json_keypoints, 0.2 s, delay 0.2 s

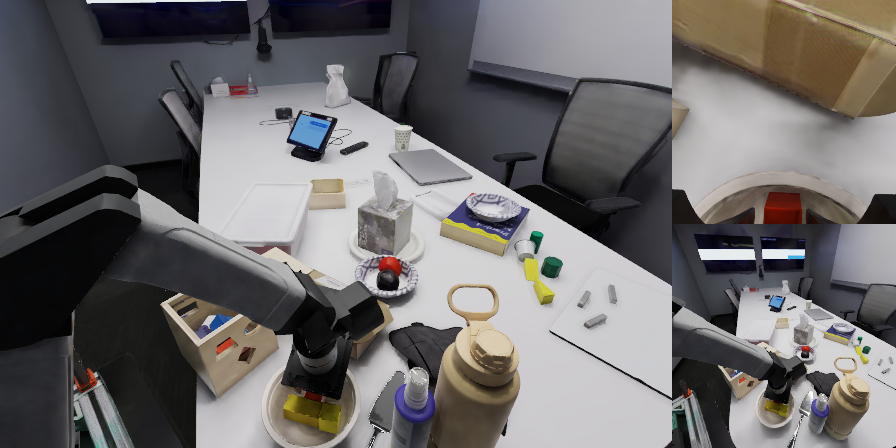R 329 -64 28, 27 30 -91, 50 -86 -14, 43. Camera 135 -328 561, 60 60 -52, 69 -72 -4
{"arm": {"points": [296.8, -100.6, 137.2, 313.6, -36.9, 32.0, 345.1, -91.1, 23.2]}}

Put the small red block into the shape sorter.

{"arm": {"points": [296.7, -100.7, 137.1, 319.6, -47.3, 30.3, 339.0, -80.8, 24.9]}}
